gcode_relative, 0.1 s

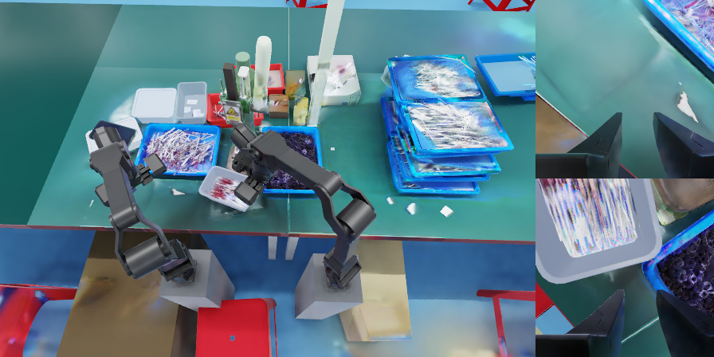R 246 11 125, 13 9 -99, 83 -56 6, 22. L 217 374 139, 20 17 -97, 66 -75 0, 21. Camera -176 -29 941, 47 2 -88, 4 -100 0

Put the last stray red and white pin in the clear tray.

T1 G91 G1 X-1.7 Y-22.9 Z6.0 A1.4 B0.1 C-2.9 S22.0
